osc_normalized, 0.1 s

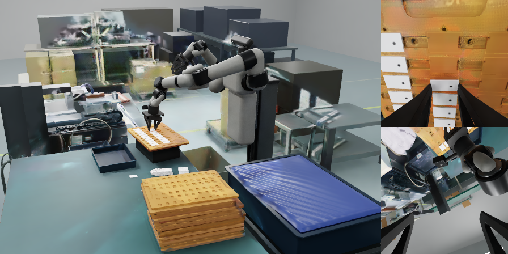R 278 -253 404, 76 3 -65, 31 86 40, 89. L 433 -159 119, 8 -6 -99, -99 -14 -7, 34. Camera 923 1758 846, -33 -88 -34, -94 35 0

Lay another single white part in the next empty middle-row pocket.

[0.000, 0.000, 0.000, 0.000, 0.000, 0.000, -0.97, 0.001, 0.005, 0.000, 0.000, 0.000, 0.000, 0.32]
